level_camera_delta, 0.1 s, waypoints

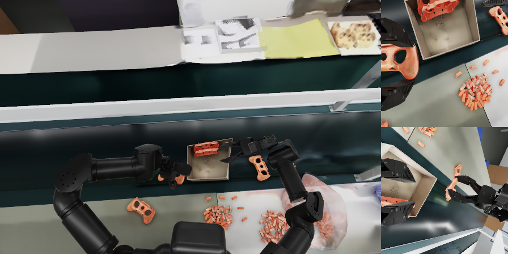R 169 1108 420, -83 55 -12, -34 -33 88, 43. L -36 1154 314, 30 95 2, -31 12 -94, 68. Camera 1287, 1 89 46, 100 -1 0

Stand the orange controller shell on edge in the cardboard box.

R490482472503487510501 L508475472506530483482
